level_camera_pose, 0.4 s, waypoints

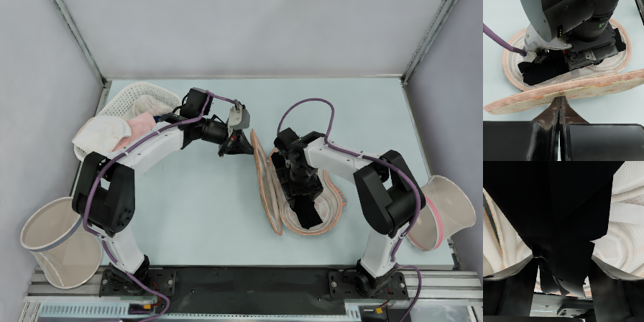R 154 927 410, 3 100 3, 96 -3 27, 55. L 6 784 498, 93 37 -7, -7 -2 -100, 0. Camera 963, -2 86 51, 100 2 0
R539732352503600503596497527055 L501696375593537493493498400000

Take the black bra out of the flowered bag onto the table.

R538731354502600505596496526000 L501696375593536492493498400000
